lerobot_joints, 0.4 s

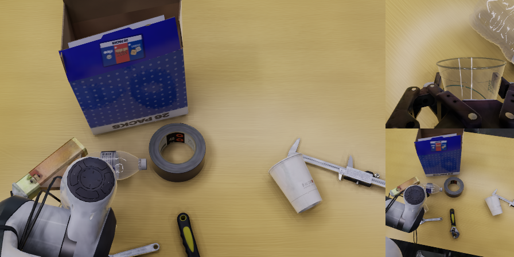R joints -83 -29 127 -129 64 155 125, 446 397 30, 21 27 -94, 75 -66 -2, 81. Camera 90 139 1001, 50 3 -86, 6 -100 0
{"j1.pos": -82.6, "j2.pos": -29.0, "j3.pos": 127.1, "j4.pos": -129.3, "j5.pos": 64.2, "j6.pos": 155.4, "j7.pos": 125.5, "grip.pos": 91}

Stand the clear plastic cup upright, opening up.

{"j1.pos": -87.2, "j2.pos": -22.6, "j3.pos": 134.1, "j4.pos": -129.1, "j5.pos": 107.0, "j6.pos": 166.9, "j7.pos": 81.9, "grip.pos": 91}
